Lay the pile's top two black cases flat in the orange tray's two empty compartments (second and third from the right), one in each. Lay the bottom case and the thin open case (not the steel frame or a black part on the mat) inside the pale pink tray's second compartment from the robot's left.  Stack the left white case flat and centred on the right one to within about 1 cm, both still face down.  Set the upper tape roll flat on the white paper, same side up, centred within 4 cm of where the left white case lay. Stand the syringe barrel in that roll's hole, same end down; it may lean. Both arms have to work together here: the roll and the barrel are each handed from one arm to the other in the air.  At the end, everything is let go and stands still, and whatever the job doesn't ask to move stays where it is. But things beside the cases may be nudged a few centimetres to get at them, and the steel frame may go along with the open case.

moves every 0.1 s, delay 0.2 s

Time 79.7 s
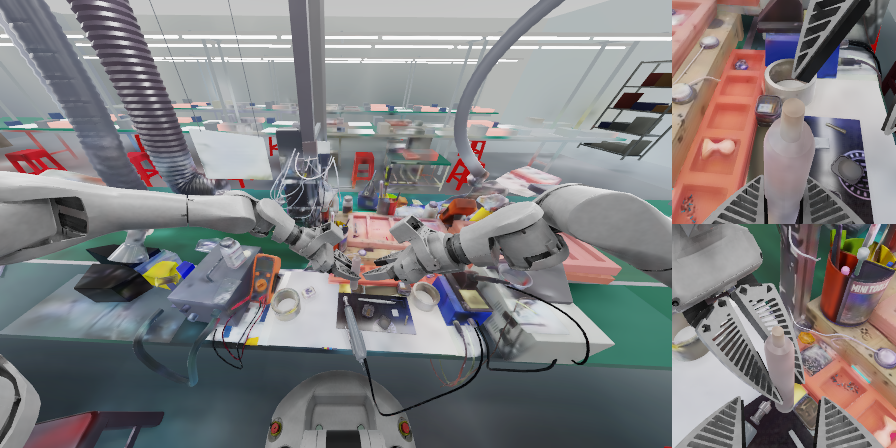C538 R526611340451577542565500576052e628562261 L519628349573569502504500400024e399524301 E500536

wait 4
L496500501e499499499
L485501503500501499490e497495497
L470501504499502499490e495490494
L456497508500503499490e492485491
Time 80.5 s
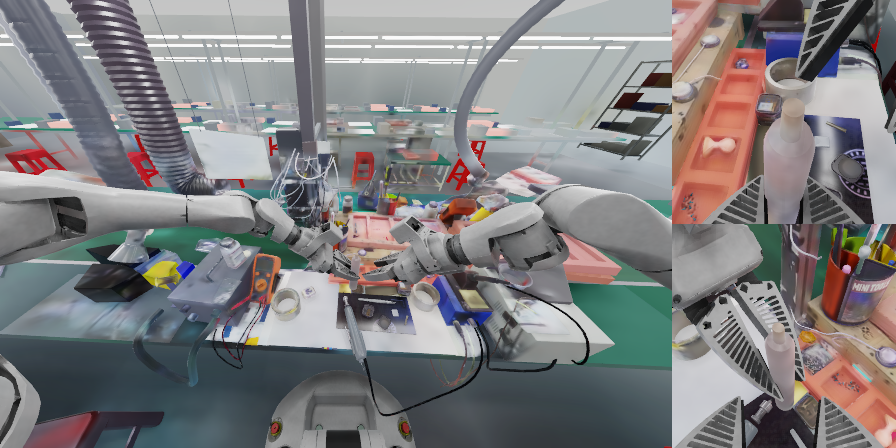C538 R526611340452577542566500576052e627563261 L517629348573568501503498400024e399523301 E500536

L443494508500504499490e490482488
L432491505501504499490e489481485
L426489501502504500490e487481482
L426486495502505500490e487483481
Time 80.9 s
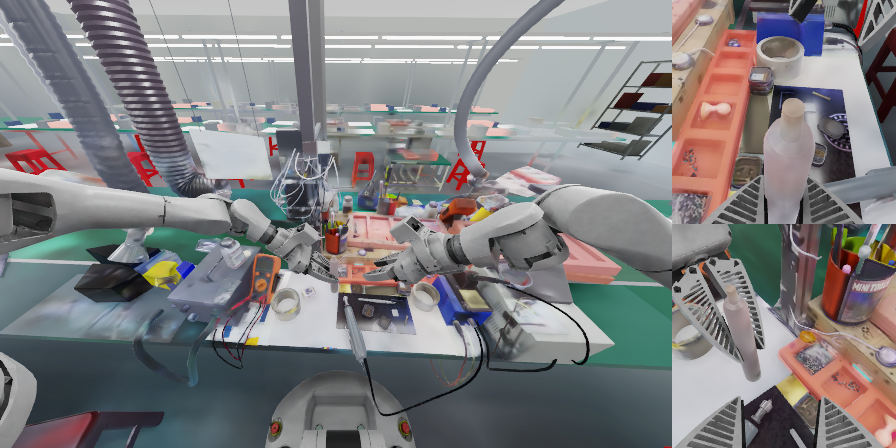C538 R526611340452577542566500576052e627563261 L495630347573568495498495400024e395518296 E500536

L431485489502506500490e488487481
L439487486502505500490e490490483
L453490487502504500490e492492486
L471492492502503500490e495495491
